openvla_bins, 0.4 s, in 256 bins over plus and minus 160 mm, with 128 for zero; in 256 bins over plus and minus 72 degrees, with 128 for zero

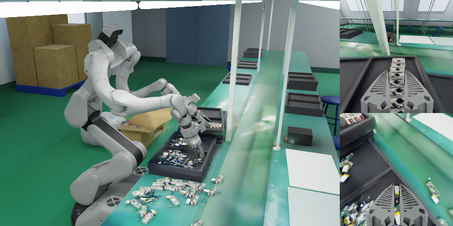R 174 246 1729, 36 77 53, 57 27 -78, 15. L 252 64 2014, 78 62 7, -18 34 -92, 56. Base. Camera 886, 0 -94 -34

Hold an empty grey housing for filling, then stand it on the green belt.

127 128 130 128 128 129 16 128 128 128 128 128 128 91 128 128 128
